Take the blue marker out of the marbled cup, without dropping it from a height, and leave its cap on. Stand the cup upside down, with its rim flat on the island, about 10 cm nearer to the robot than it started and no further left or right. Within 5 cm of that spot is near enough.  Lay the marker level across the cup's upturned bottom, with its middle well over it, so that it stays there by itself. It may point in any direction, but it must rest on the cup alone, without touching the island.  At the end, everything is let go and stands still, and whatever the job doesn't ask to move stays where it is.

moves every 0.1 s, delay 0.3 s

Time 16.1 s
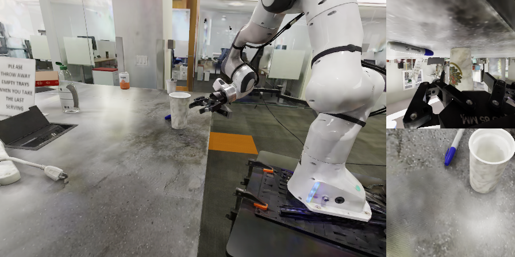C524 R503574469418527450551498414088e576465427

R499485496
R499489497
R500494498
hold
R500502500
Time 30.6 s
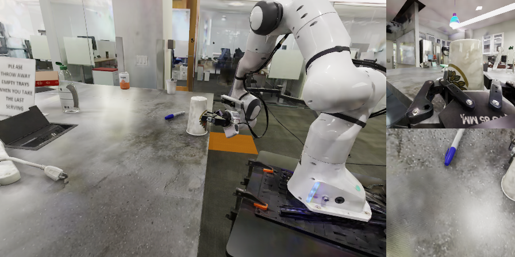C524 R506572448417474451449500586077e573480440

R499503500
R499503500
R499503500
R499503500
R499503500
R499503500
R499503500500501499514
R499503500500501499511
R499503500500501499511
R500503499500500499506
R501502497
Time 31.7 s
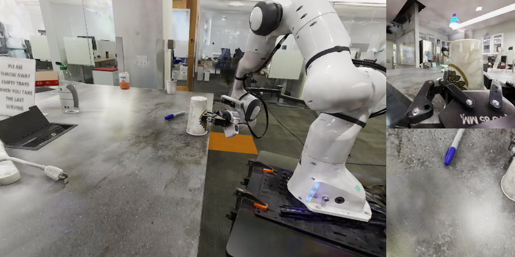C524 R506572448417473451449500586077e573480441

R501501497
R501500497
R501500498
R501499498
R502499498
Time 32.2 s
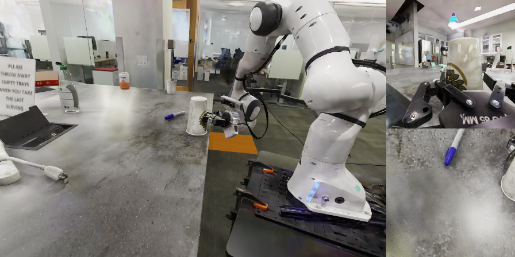C524 R505572449416474452450501587088e573480440

R502499498
R514494506505499495500
R526489513510498489500
R528486514511497489500
R528479519513497485500
R526477520514497482500
R519479520516496480500
R512479520517496479500
R505481520517496478500
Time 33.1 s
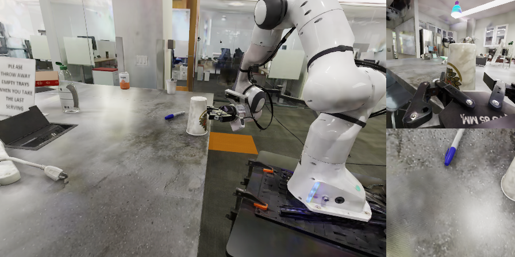C524 R513572454415489448448496585088e576473436

R500484519517496478500
R496488519517496478500
R493491520517496478500
R488495520516496478500
R484498519516496478500
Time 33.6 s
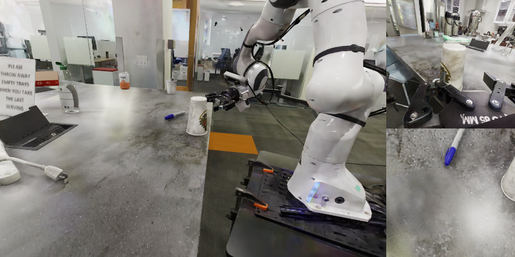C524 R517567463419523446443492582088e580460423

R479502518517497478500
R476504518517497478500
R474505518517497478500
R473504518517497478500
R473505519517497478500
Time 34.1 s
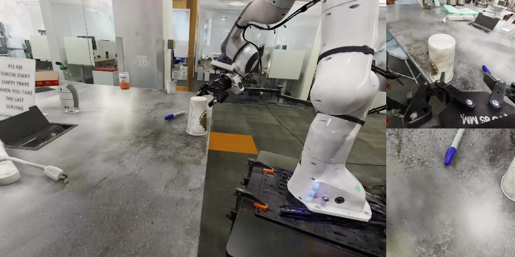C524 R511567471432555451437490577088e580454413

R473505519517497478500
R473505520517497479500
R473506521516497479500
R472508522516497479500
R472511524517498478500
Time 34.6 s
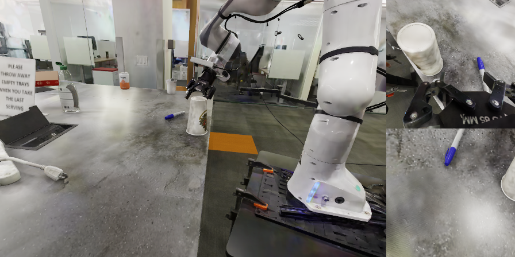C524 R501569477453581465430491571088e576454408

R473512524516498479500
R475512522514498481500
R480511521512499484500
R488509519508500488500
R492508518507500490500
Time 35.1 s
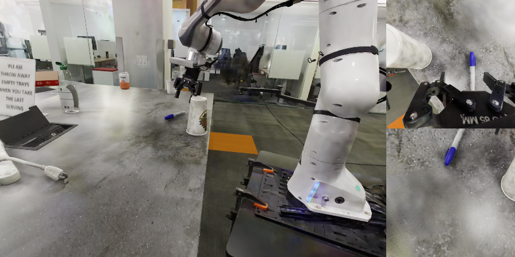C524 R491570483477596482425495566088e569456406

R494506516506500491500
R494505514506500491500
R493505512506500491500
R493505511506500491500
R493506511505500491500
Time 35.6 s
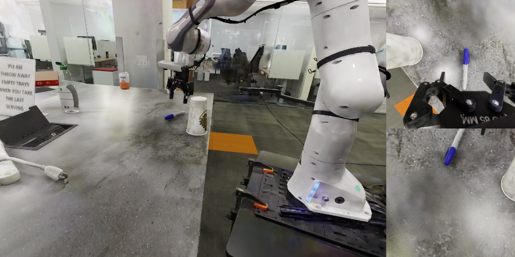C524 R485572487490599492423497564088e562459406

R495505510504500492500
R498505508503501494500
R501504506501501495500
R504503505500501496500
R504502505500501496500
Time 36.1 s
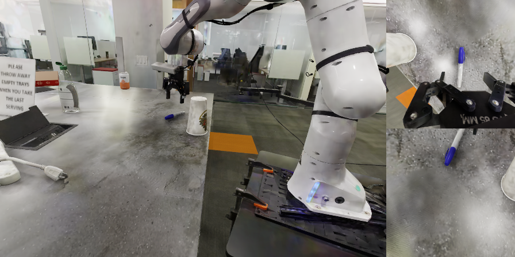C524 R482573489496600499423498563088e558462406

R504501504500501496500
R503502502500501497500
R502501500
hold
hold
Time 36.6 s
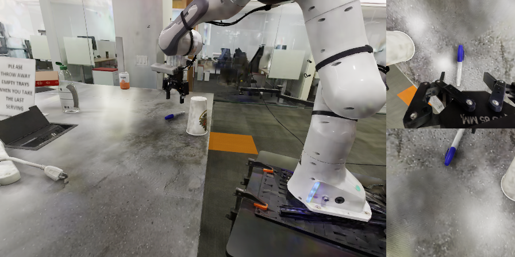C524 R482574491499600500423499564088e556463406

hold
hold
hold
R501514501500500500460
R501525503500501500460
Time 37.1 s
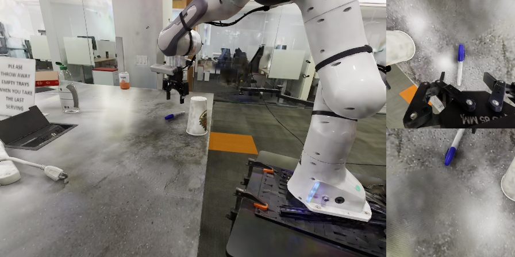C524 R482574491500600500423500564088e555463406

R501531504500501500460
R500533505500501501469
R498530505500501502478
R496525505500501504488
R495520505500501504500
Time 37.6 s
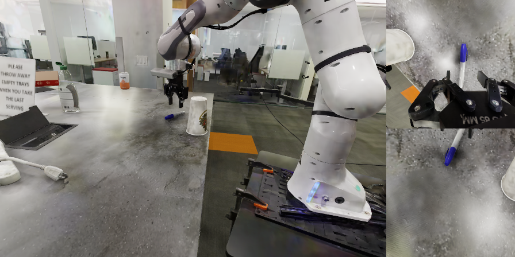C524 R484578490502600499423502564066e554465407

R495513504500501505500
R495511503500501505500
R495510503500501505500
R495511502499501505500
R495513501499500505500
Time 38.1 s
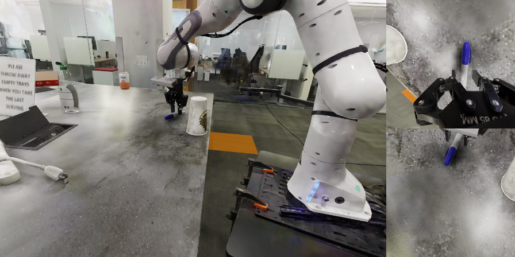C524 R484587491505600500424504565045e551468408

R495513501499500505500
R495511501499500505500
R495508501499500505500
R495505501500500505500
R495503502500499505500
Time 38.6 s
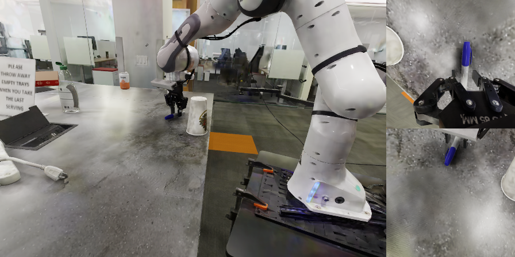C524 R484590492505600500424503565045e549470409

R495503501499499505500
R495503501499499505500
R497503500499499504500
R499502500
hold
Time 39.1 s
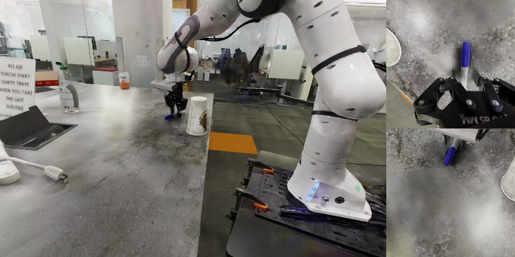C524 R484591492503600500425502566045e549470409

R500500498
R500499498
R500499498
hold
hold
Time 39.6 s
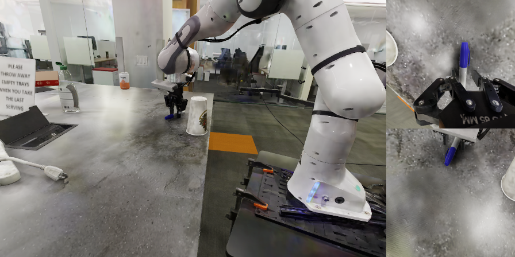C524 R483592492500600500424501565045e550470410

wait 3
R501499499500500500460
R501499499500500500460
R501499499500500500460
R501500499500500500467
R501500499500500500477
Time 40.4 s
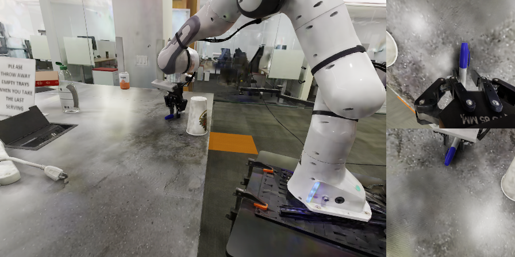C524 R483592492500600500424500565037e550470410

R501501499500500499484
R500501500500500499485
R500501500500500499485
hold
hold
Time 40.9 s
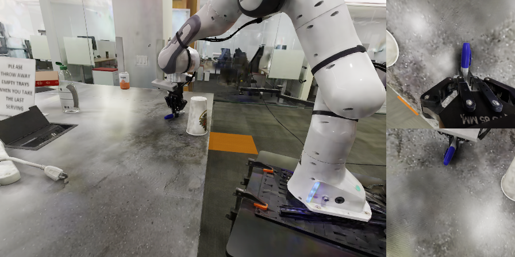C524 R483591492500600500424500565015e551469410

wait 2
R507480490
R513459479
R520439470
R525425463
R523440471
R526441469
R528443469
R532444462
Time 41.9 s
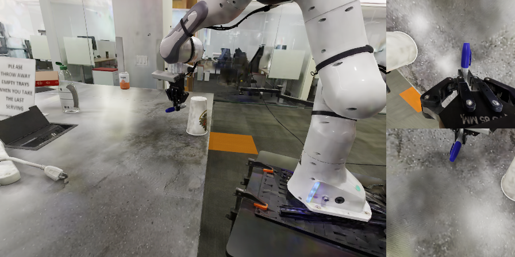C524 R485578485500600500423500564015e557462404

R534443455
R535454452
R536466452
R534476456
R527484467
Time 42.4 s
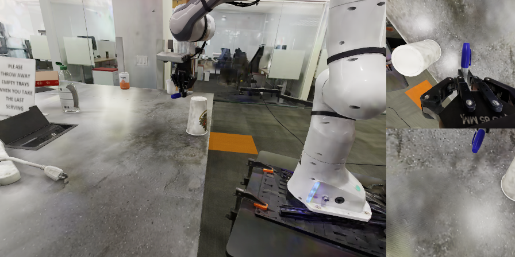C524 R493559473501600499423501564015e574451396

R523487472
R520489477
R518489480502502500490
R515489483502502500490
R513489486502503500490
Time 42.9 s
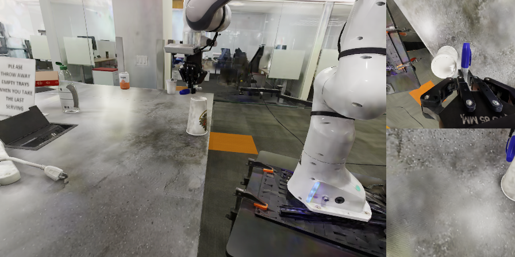C524 R502552459500600498423502563015e591445390

R511490490502503500490
R510490492502503500490
R509490494502502500490
R508490494
R508490494502502500490
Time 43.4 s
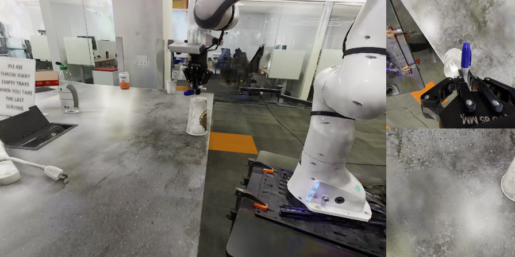C524 R506551453500600498423501564015e598445388

R507491497502503500490
R506491499502503499490
R504492502502503499490
R503492503502502499490
R502493504502502499490
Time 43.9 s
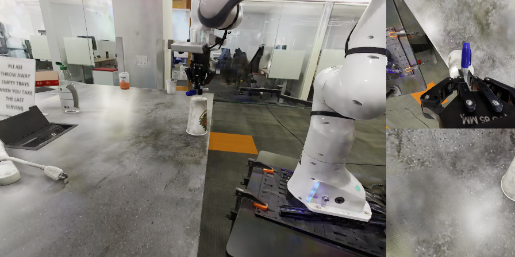C524 R508550449500600498423501563015e602444387

R502493504502502499490
R502493504502502499490
R501494503
R500496503
R499497503
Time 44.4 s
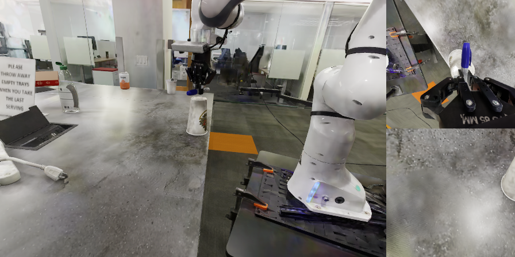C524 R509550449500600498423501564015e603444386

R499499503
R499500502
R500501502
R500502502
R500502502
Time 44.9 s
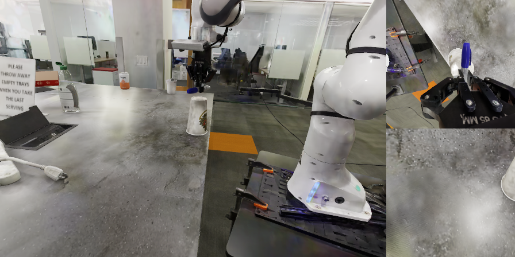C524 R509548449500600499424500565015e604445386

R500502501
R499502501
hold
hold
hold
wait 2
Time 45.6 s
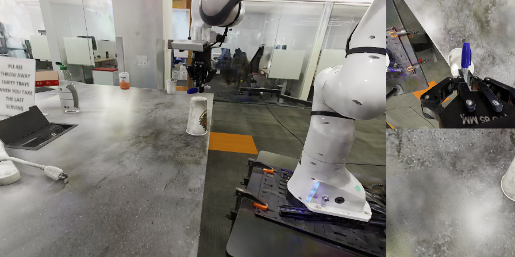C524 R509548449501600500424501565015e604444386

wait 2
R500505501
R500509502
R500511502
R500513503
R499511502
R498511502
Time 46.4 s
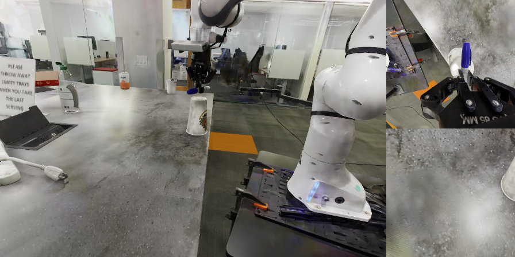C524 R509549450502600499424502565015e603444386

R498512501
R499511500500499503490
R499510499500499503490
R499509499500499503490
R499507499500499503490
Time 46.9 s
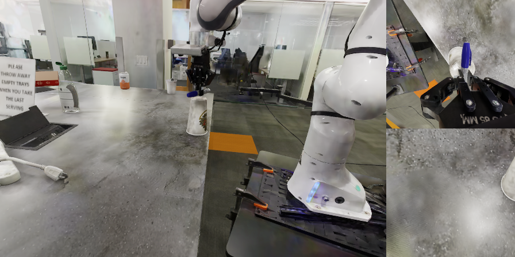C524 R509552451503600500425502566015e601444387

R499506499500499503490
R499505499500499503490
R500504499500499503490
R500504499500499503490
R500504499500499503490
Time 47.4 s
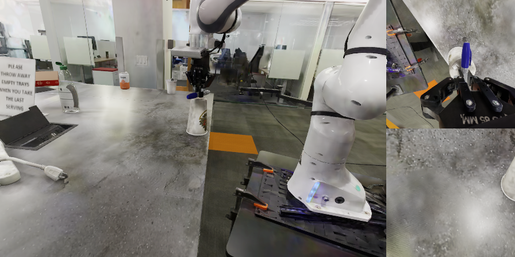C524 R509553451503600500425502566015e600445387

R500503498
R501502498
R501500498
R501500498
R501500498
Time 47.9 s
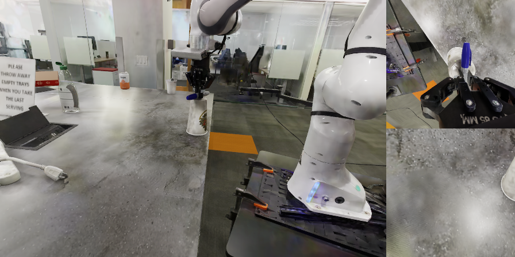C524 R509554451501600501424501565015e600445387

R500500498
R500500498
R499500498
R499500498
R499500498
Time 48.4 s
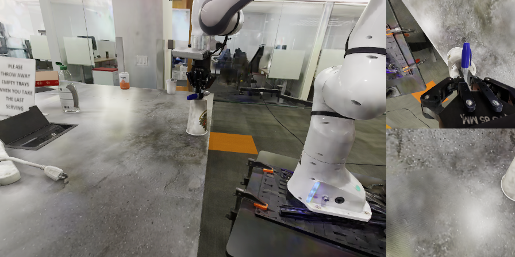C524 R509555451500600500424500565015e601444387

R499500498
R499500498499500500540
R499500498499500500540
R499500498500500500540
R500500499500500499540
R500499500500500499540
R499499501500500499540
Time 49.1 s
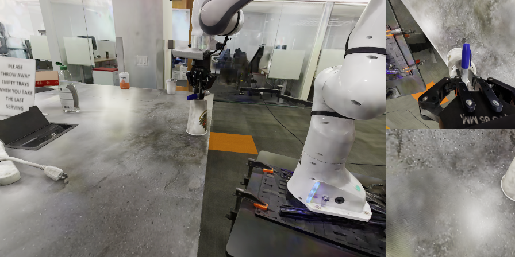C524 R509555450500600500424500565029e601444387

R500498501500500499538
R500498501500500499529
R500498502500500499520
R500498502500500499512
R500498502
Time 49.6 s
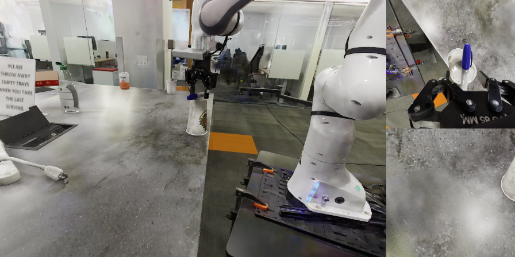C524 R509555450500600499424500565072e601444387

hold
hold
hold
hold
hold
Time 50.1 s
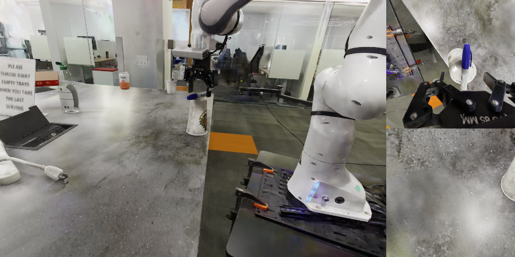C524 R509554450500600499424500565088e601445387

R500502501
hold
R500480501
R500458501
R500438501
R500426499
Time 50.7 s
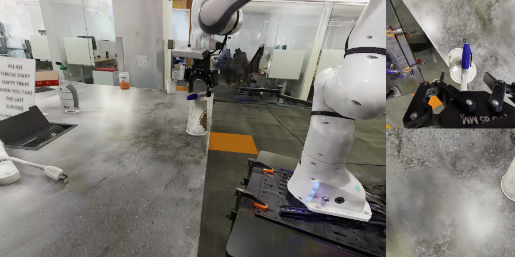C524 R509554450501600499424501565088e601445387

R502444498
R503467498
R503488498
R503499498
R503501498
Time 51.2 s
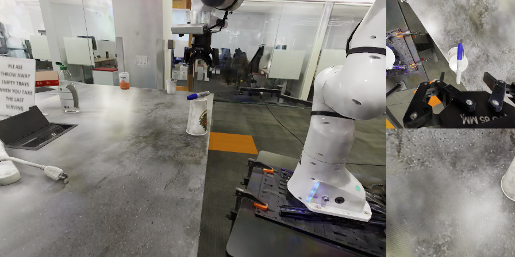C524 R508535451500600498424501565088e605445385

R502501499
R502501499
R503501500
R503501500
R503501501
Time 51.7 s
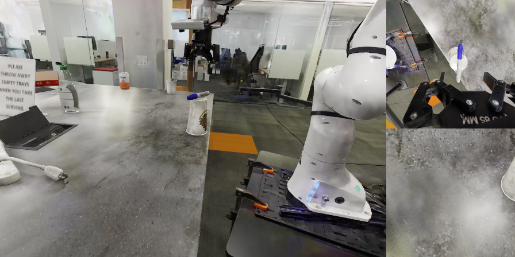C524 R508533450500600499423501564088e607445385

R502500501
hold
hold
hold
hold
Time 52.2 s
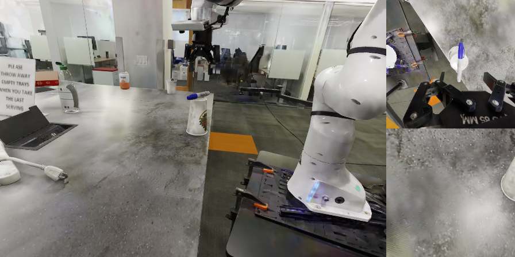C524 R509533450501600499424502565088e607445385

hold
hold
hold
hold
hold
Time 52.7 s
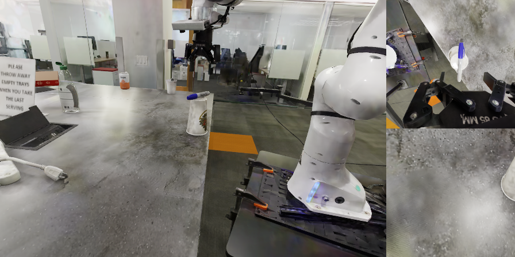C524 R509533450501600499424501565088e607445385

hold
hold
hold
hold
hold
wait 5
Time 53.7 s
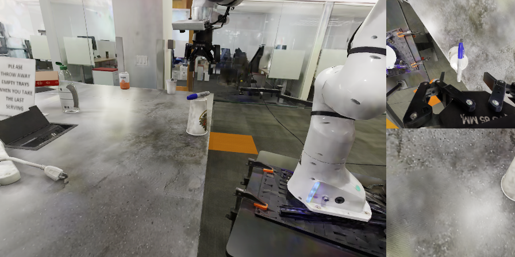C524 R509533450500600499424501565088e607445385

done
